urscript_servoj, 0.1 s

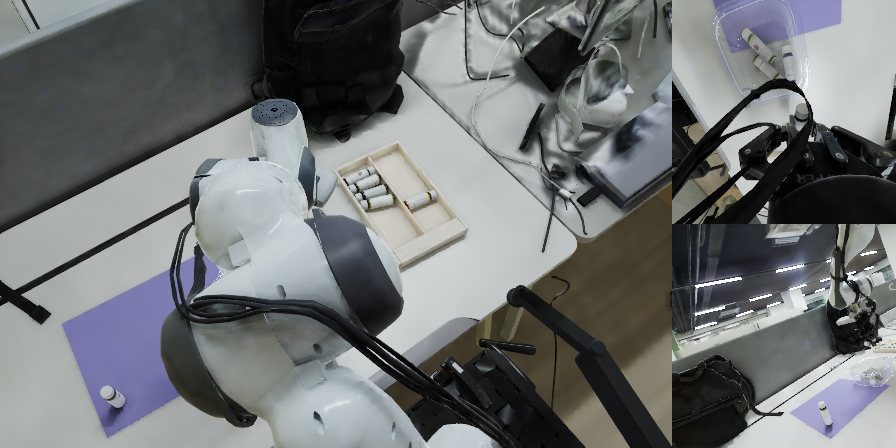R joints 20 29 -37 -119 26 139 71, 549 -173 122, -4 -1 -100, 96 -28 -3, 22. Camera 37 102 1117, 41 -30 -86, -59 -81 0
servoj([0.3415, 0.5118, -0.6451, -2.0821, 0.4469, 2.4219, 1.2449])
rq_move(187)

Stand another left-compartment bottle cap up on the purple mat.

servoj([0.3138, 0.4249, -0.5743, -2.1400, 0.5580, 2.3832, 1.1809])
rq_move(255)
